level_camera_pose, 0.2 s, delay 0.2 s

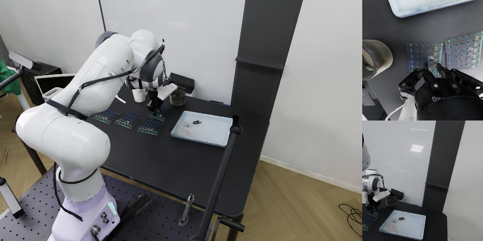R -153 842 1116, 0 100 0, -53 0 -85, 35. Camera 862, -1 63 78, 100 1 0
R462710529500600500447500415035

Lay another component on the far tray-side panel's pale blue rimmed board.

R461707529500600499432500427035
